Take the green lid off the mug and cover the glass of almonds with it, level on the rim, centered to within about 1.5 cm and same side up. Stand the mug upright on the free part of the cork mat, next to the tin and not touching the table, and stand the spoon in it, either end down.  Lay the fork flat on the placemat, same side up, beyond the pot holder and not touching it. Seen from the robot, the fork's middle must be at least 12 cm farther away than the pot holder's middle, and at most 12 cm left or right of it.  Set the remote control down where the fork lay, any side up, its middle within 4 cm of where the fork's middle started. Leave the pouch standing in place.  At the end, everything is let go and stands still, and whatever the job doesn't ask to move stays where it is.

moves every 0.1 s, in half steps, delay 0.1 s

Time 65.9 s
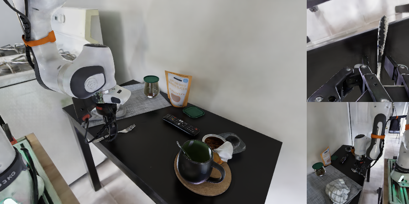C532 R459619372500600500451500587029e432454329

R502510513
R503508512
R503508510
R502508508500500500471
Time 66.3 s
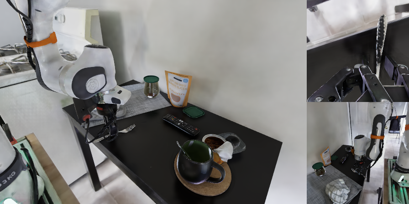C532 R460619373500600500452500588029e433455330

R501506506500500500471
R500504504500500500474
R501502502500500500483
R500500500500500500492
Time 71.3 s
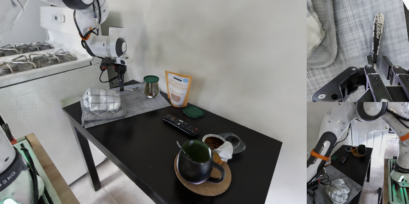C532 R454619472498600500485500599026e439491372

R497496499
R496496497
R496498495
R496498495
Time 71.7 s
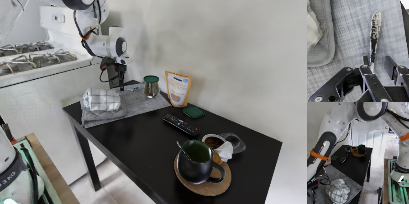C532 R454619472498600500485500599028e439491372

R496498495
R496498497
hold
hold
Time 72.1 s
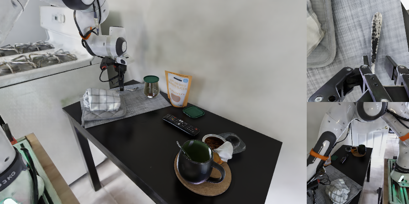C532 R453619472497600499485500599028e439491372

hold
hold
hold
hold
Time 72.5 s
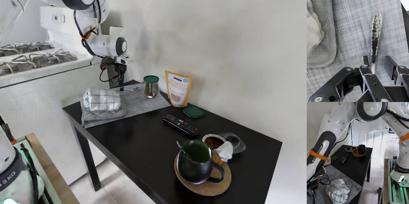C532 R453619472497600499485500599028e439490372

R499468498
R501438497500502500500
R518394478501514497500
R537358458501524497500
R568352419498532496508
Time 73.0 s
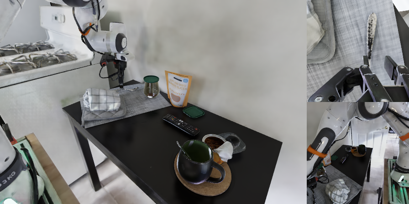C532 R454609474496600500488499599028e439486369

R591362383498538496508
R609392352498542496511
R615416338498544496500
R616440329496544497508
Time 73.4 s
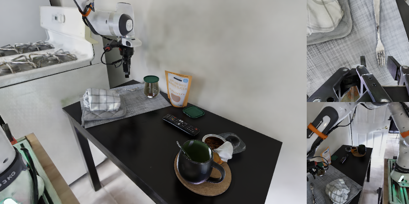C532 R473590458497600501507500600041e439472357

R614454330496544497500
R610466332498544496507
R610474336498544496500
R611484338500542496508
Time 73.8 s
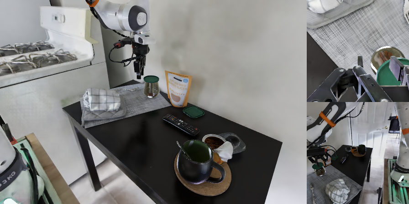C532 R489585439497600499525502597048e439465347

R611492343502542495500
R613506346502542495508
R613516351505542496500
R611530356505542496507
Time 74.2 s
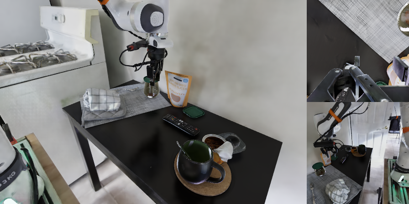C532 R508585418497600498544503590057e442462340

R608542360505540496500
R596554376502536495506
R586566392502532495500
R566574420502528495500
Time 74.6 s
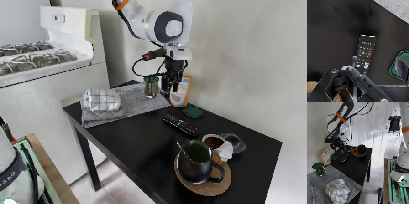C532 R524591399498600499560502580063e446463337

R553578439503524496500
R536568459503520496500
R527554469503516496500
R519532480502512495500
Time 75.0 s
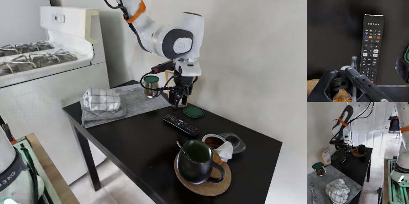C532 R530601392498600499566502575063e451466338

R515516489502508495500
R512506492502508495500
R510504493502508495500
R510504493502508495500
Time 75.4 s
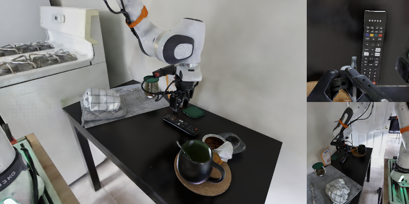C532 R530603391498600499567502574063e452467338

R510504493502506495500
R506504490501506497500
R502506490
R498504492
